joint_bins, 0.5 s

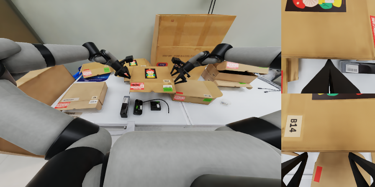R joints 37 132 62 -111 76 13 -64, 508 -157 170, 0 61 -79, 100 -3 -1, 89. L joints 38 136 64 -110 78 12 -63, 516 137 178, 1 -62 -79, -100 0 0, 0. Torso joints 638. Base. Camera 63 60 488, 70 0 -72, 0 -100 0

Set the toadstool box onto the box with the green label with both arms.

128 128 128 128 128 128 128 255 128 128 128 128 128 128 128 0 128 128 108 128
